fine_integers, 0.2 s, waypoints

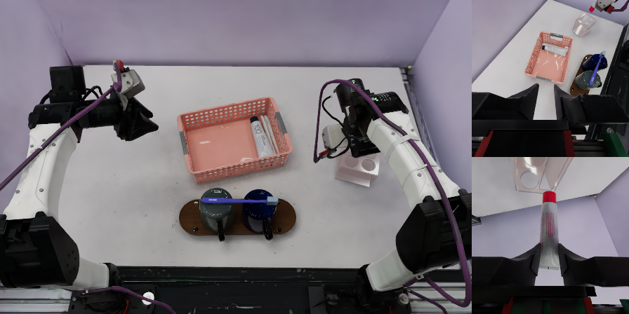R 332 -364 223, 33 -51 -80, 94 13 30, 39. L 351 203 265, 43 -80 -41, -88 -47 0, 33. Camera -167 0 952, 52 1 -86, 0 -100 -1
33232,-36372,22337,17313,18099,-1990,3892,35126,20344,26461,19385,-11600,12507,3350

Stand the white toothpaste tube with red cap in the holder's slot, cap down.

34323,-35502,24603,14337,19081,-4372,0,35112,20329,26464,19392,-11604,12494,3368
